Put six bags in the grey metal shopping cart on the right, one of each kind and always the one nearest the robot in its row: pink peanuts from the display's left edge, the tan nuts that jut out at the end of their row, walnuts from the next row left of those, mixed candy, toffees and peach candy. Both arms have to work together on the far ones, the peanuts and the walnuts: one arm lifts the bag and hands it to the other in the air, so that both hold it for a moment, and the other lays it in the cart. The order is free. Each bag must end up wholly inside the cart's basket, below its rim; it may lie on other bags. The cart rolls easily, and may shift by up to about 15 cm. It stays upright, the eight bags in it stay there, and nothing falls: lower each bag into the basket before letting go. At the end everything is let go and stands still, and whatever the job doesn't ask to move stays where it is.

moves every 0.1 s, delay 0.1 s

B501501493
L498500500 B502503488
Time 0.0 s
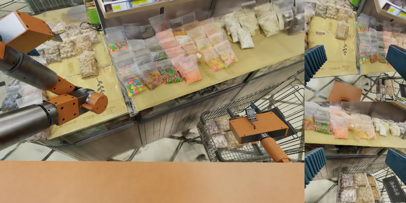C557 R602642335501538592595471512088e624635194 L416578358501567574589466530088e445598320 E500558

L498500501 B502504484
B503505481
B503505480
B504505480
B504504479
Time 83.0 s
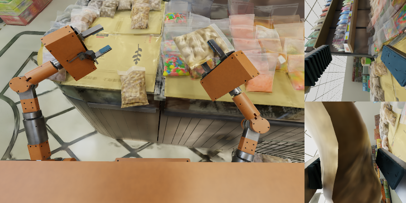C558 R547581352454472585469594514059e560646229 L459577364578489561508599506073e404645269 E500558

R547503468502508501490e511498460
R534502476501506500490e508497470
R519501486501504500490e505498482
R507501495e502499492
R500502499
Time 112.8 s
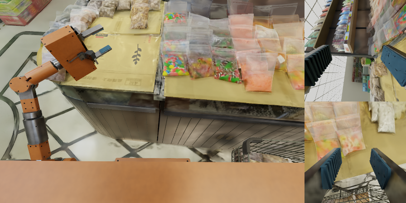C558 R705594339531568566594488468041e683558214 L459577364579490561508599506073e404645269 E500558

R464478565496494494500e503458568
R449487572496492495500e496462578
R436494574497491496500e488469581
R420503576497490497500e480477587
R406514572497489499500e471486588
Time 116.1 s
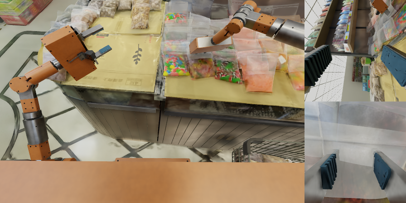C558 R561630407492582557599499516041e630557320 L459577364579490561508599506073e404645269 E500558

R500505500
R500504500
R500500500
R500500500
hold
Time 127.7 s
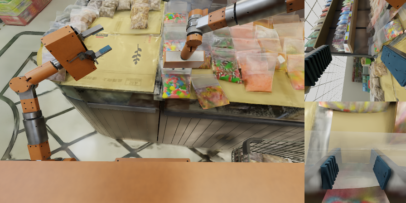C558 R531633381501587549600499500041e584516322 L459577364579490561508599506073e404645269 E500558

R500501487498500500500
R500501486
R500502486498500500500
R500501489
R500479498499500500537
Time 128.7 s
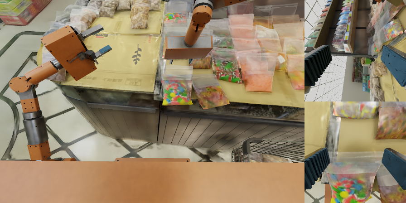C558 R531614375501590544600499500078e589504316 L459577364579490561508599506073e404645269 E500558

hold
hold
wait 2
R502501502501499500500e500499499
R506501508504497499500e501497498
R512500515506495498500e501495497
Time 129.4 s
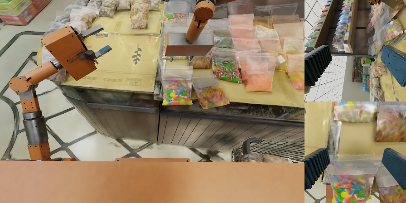C558 R532613378501588547600499501078e590503315 L459577364579490561508599506073e404645269 E500558

R517499521508493497500e501492495
R521498526511491496500e500490494
R526497527512488494500e500488492
R530496525511486493500e501487491
R533495521509484492500e501485490
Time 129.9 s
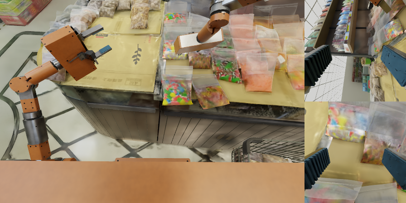C558 R543612389497579561598490518078e591498312 L459577364579490561508599506073e404645269 E500558

R536495515508482491500e501483488
R539496508506481490500e501483487
R542497500503480489500e500483486
R547498492500481489500e500483485
R550499484497482489500e500484486
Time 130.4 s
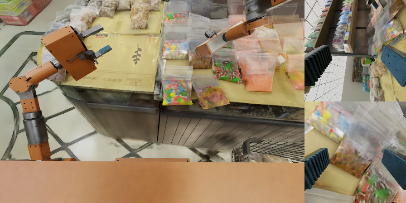C558 R563610394486574566582470550078e591489305 L459577364579490561508599506073e404645269 E500558

R551500477495484489500e499485486
R552500471493486489500e498485486
R551499467491488490500e498486486
R548498465491490491500e498488487
R543497467492493493500e499490489
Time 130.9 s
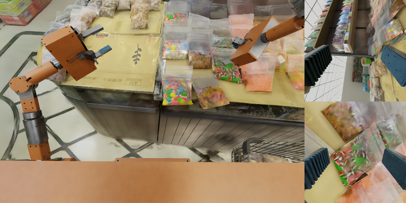C558 R589610378484585551557466575078e590482298 L459577364579490561508599506073e404645269 E500558

R534497472493495495500e499493491
R525497479494497496500e499495494
R515498488496498497500e499497496
R505499496e500499499
hold
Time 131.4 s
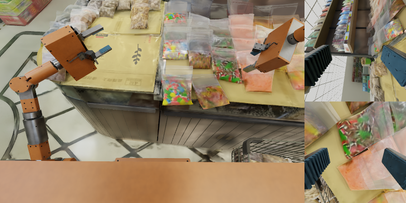C558 R602609366488591540548470582078e590479295 L459577364579490561508599506073e404645269 E500558

hold
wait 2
R502502500499499500500e503502502
R506507502497495499500e503508509
R513514503493490498500e502516518
R522519500488487496500e501523525
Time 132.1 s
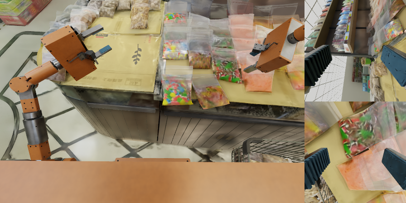C558 R604611366486593533540475588078e590482298 L459577364579490561508599506073e404645269 E500558

R530521496485485494500e501528528
R536521491483485492500e500531528
R540518488483486491500e500532527
R538514486484488491500e500529523
R531509488487491493500e501524517
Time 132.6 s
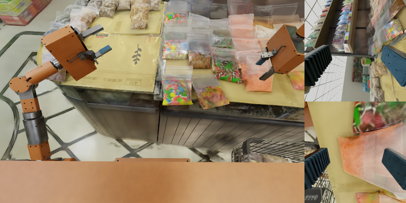C558 R623620361495600500513501599078e590495311 L459577364579490561508599506073e404645269 E500558

R519504493491494496500e501515510
R507502499497498498500e501506504
hold
hold
hold
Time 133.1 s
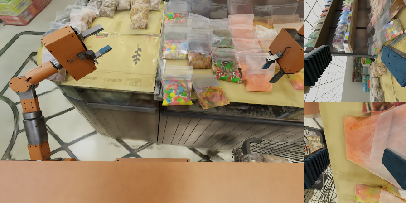C558 R628621359500600492508508599078e591500315 L459577364579490561508599506073e404645269 E500558

hold
R500502500
R501504500
R500505500
R500506499
R500505499
R500505500
R500505500
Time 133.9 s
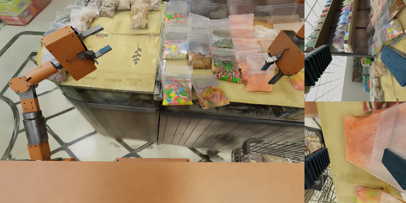C558 R628623359500600492508508599078e591501315 L459577364579490561508599506073e404645269 E500558

R500505500
R500505500
R500506500
R500505500
R500505499
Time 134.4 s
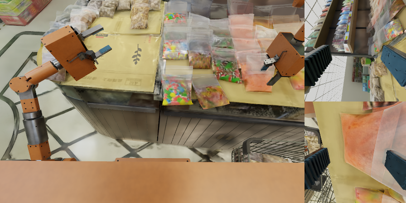C558 R629626360500600492508507599078e591503316 L459577364579490561508599506073e404645269 E500558

R500500500
R500500500
hold
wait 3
R500501494
R499501488
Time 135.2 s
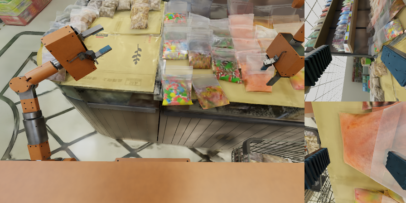C558 R629626359500600493508507599078e591503316 L459577364578490561508599506073e404645269 E500558

R499500491
R499501491
R499502488
R499502486
R499502485
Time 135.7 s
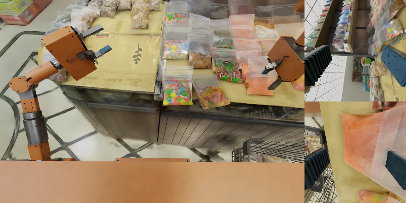C558 R628627354500600493508507599078e590500314 L459577364579490561508599506073e404645269 E500558

R498502485
R498502485
R499501488
R500497497
R500494505
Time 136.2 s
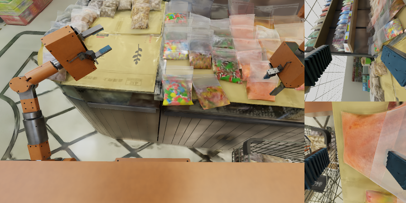C558 R628627347500600493508507599078e590498313 L459577364579490561508599506073e404645269 E500558

R501498511
R501503514
R501504513
R501503510
R501508505
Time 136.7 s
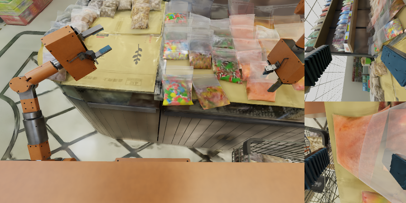C558 R627628353499600492508508599078e590500315 L459577364579490561508599506073e404645269 E500558

R501513501
R500514499
R500509500
R500504494
R499501488
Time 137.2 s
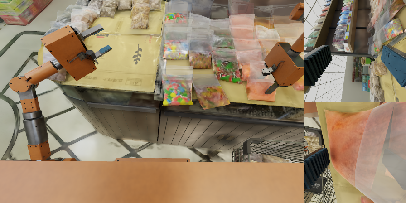C558 R628633352500600492508508599078e591503316 L459577364579490561508599506073e404645269 E500558

R498501486
R499500487
R499500487
R499503493493500500500
R500505498487500501500
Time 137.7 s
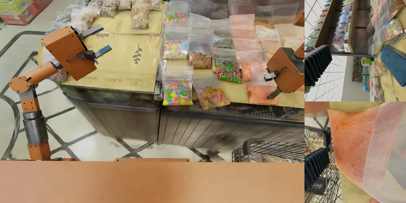C558 R628633346499599490509510599078e591502315 L459577364579490561508599506073e404645269 E500558

R501507501486500501500
R501507500485500501500
R501506501485500501500
R501506501486500501500
R501505502493499500494
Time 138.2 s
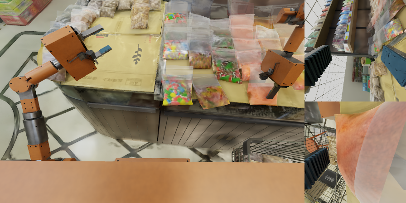C558 R627636345496592460508540591078e593517323 L459577364579490561508599506073e404645269 E500558

R501503501499500500494
R500501500500500500487
R500501500500500500487
R500500500500500500487
R500500501500500500487
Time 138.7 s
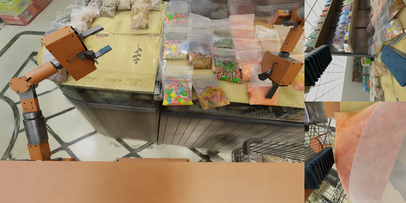C558 R627637345497591459507541591062e594521325 L459577364579490561508599506073e404645269 E500558

R500500501500500500487
R501501500500500500487
R500500500500500500487
R500500500500500500487
R500500500500500500487
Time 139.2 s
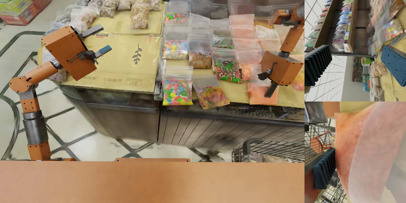C558 R627636345497591459508541591051e594521325 L459577364579490561508599506073e404645269 E500558

R500500500500500500494
R500500500500500500494
R500478500500500500494
R500456500500500500504
R500457501
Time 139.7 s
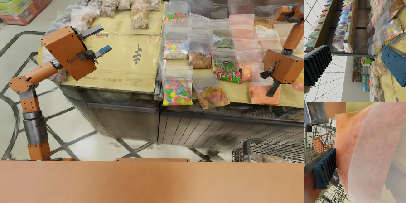C558 R627630345496591458508542590051e594518324 L459577364579490561508599506073e404645269 E500558

R500464501
R500468501
R501468501500500500504
R501482501500500500504
R500496501501500500504
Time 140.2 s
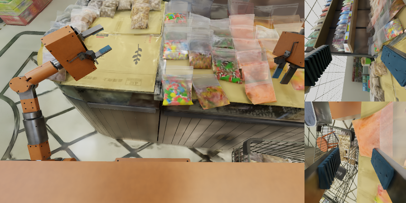C558 R628612345496591458508542590044e593507319 L459577364579490561508599506073e404645269 E500558

R500500500500500500504
R500500500500500500504
R500500500501500500504
R500500500500500500504
R500500500500500500504
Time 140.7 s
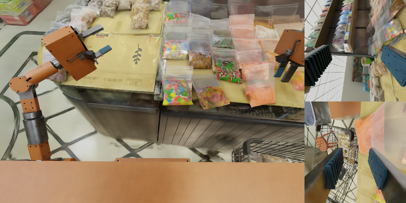C558 R628611345496591459508541591035e593506318 L459577364579490561508599506073e404645269 E500558

R500500501500500500504
R500500500500500500504
R500501500500500500504
R500500500500500500504
R500500500500500500504
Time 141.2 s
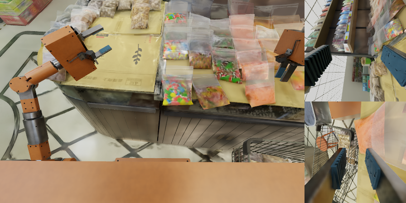C558 R628611345496591459508541591026e593506318 L459577364579490561508599506073e404645269 E500558

R500500500500500500504
R500501500500500500504
R500501500500500500504
R500500500500500500504
R500500500500500500504
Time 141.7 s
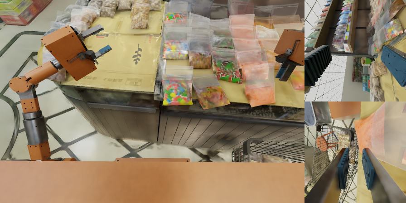C558 R628611345496591459508541591016e593506318 L459577364579490561508599506073e404645269 E500558

R500501500500500500504
R500500500500500500504
R500500500500500500504
R500501500500500500504
R500501500500500500504
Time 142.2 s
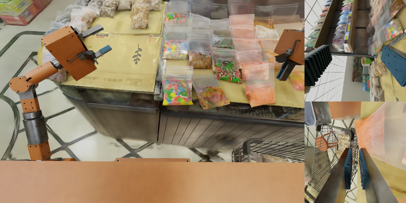C558 R628611345496591459508541591007e593506318 L459577364579490561508599506073e404645269 E500558

R500500500500500500504
R500500500500500500504
R500500500500500500504
R500500500500500500504
R500500500500500500504
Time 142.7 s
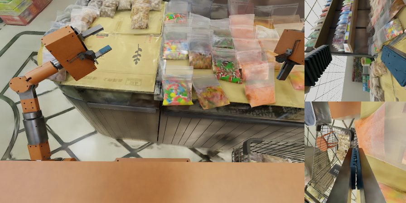C558 R628611345496591459508541591000e593506318 L459577364579490561508599506073e404645269 E500558

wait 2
R498505503500497500540
R496510506499493500540
R495511507499492500540
R495510507499493500540
R495510506499493500539
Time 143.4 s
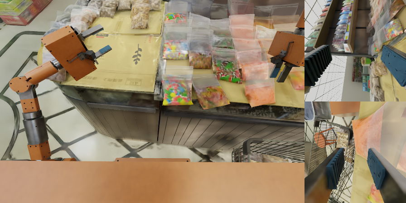C558 R626615348501591458499542591046e590510320 L459577364579490561508599506073e404645269 E500558

R495511506499492500527
R495510506499492500514
R496509506500494500500
R497506504500496500500
R499506500499498500500
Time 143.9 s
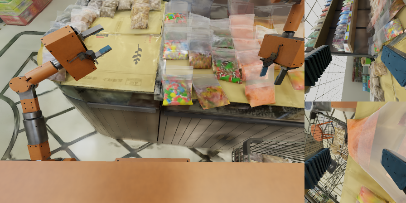C558 R624619351506590457488543589072e588514322 L459577364579490561508599506073e404645269 E500558

R500508497498500500500
R501508497
R501507498499500499500
R500506498498500499500
R500506498
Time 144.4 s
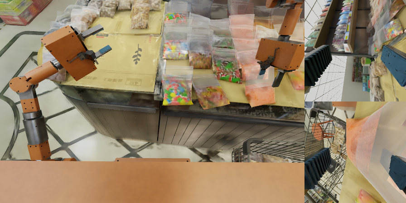C558 R624623350507589455487545588072e588517323 L459578364579490561508599506073e404645269 E500558

R500506498
R500505498
R500504498499500500500
R501504499
R501505498499500500500
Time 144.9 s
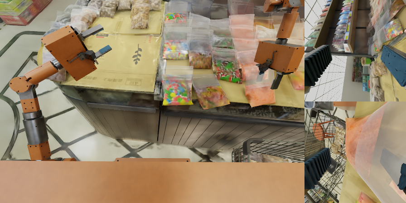C558 R624625349507588454487547587072e588519324 L459577364579490561508599506073e404645269 E500558

R500505498
R500504499499500500500
R500504499
R500505498498500500500
R500505498
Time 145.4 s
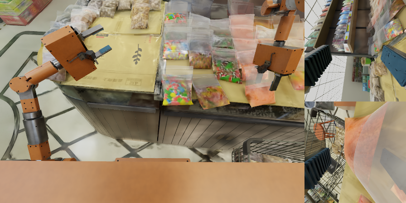C558 R624628348507587452487549586072e588521325 L459577364579490561508599506073e404645269 E500558

R501505499
R500502499
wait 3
R501502500
R501504498
R500504498
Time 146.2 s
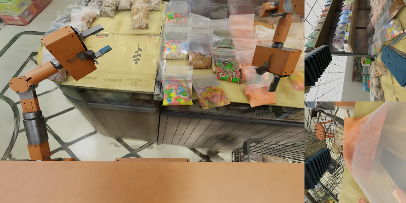C558 R624629348507587451487549586072e588523325 L459577364579490561508599506073e404645269 E500558

R500504498
R500504498
R500504497
R500504497
R500504498
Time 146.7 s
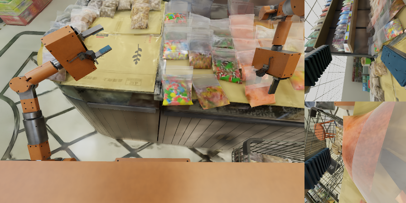C558 R625631346507587451488549586072e588523326 L459577364579490561508599506073e404645269 E500558

R501504498
R501504497
R500505497
R500505498
R500504498
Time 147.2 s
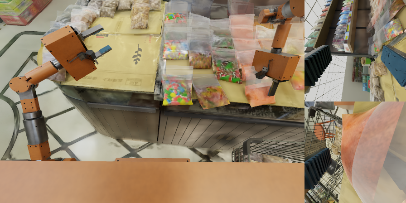C558 R625633345507587451488549586072e588524326 L459577364579490561508599506073e404645269 E500558

R500504498
R501504497
R501504497
R500504498
R500504498
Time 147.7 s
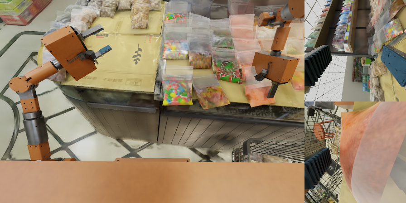C558 R625635344507587451488549586072e588524326 L459577364579490561508599506073e404645269 E500558

R500504498
R500502499
hold
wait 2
R500501500500500499494
R500500500500500499494
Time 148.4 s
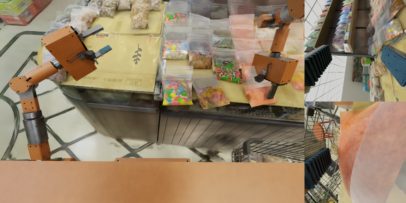C558 R625637344507587451488549586071e588525326 L459577364579490561508599506073e404645269 E500558

R500500499500500500487
R500501500500500500487
R500500500500500500487
R500500499500500500487
R500501500500500500487
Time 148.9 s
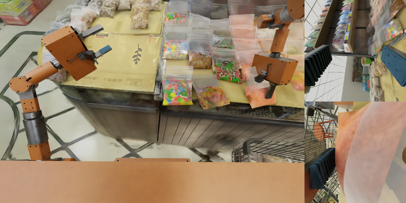C558 R625637344507587451488549586054e588525326 L459578364579490561508599506073e404645269 E500558

R500501500500500500487
R500500500500500500487
R500500500500500500487
R500500500500500500494
R500500500500500500494
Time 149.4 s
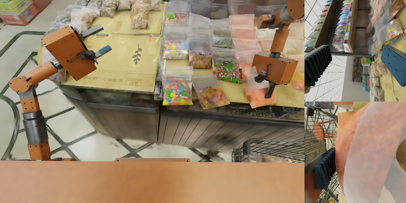C558 R625637343507587451488549586050e588525326 L459578364579490561508599506073e404645269 E500558

R500501500500500500494
R500501500500500500504
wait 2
R500494502
R500488503
R499483507
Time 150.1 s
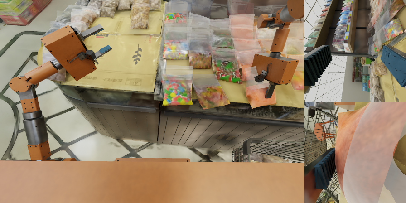C558 R625636343507587451488550586050e588524326 L459578364579490561508599506073e404645269 E500558

R498480511
R499489508
R500498502
hold
hold
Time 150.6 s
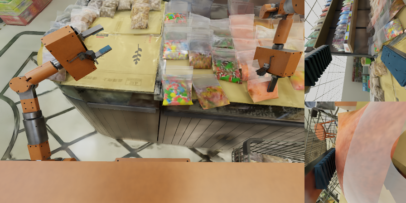C558 R624630347507587451487549586050e588521325 L459578364579490561508599506073e404645269 E500558

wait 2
R500483501
R501465501
R501459503
R500458503
R500477502
R500494502
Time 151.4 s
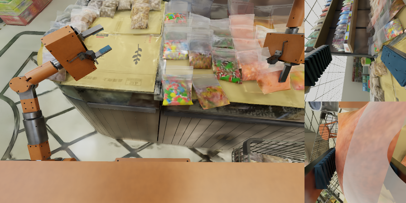C558 R625612347507587451488550586050e587513322 L459578364579490561508599506073e404645269 E500558

hold
hold
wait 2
R508502497500499499500e503500500
R532507489499498497500e512501500
R562513476498496496500e525503501
